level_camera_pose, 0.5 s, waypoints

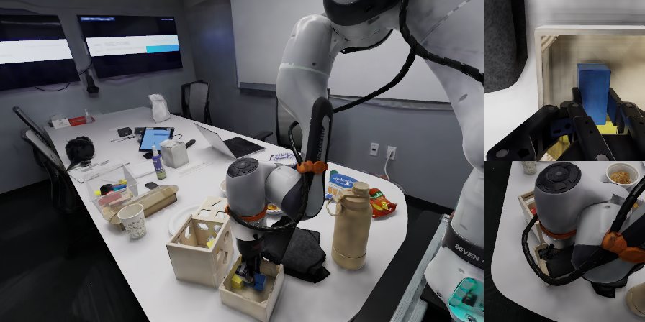R -21 564 453, -1 100 0, -46 0 -89, 29. Camera 603, -4 42 91, 100 10 0
R495641363499600500454500411029

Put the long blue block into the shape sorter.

R481603369507600505434508426000
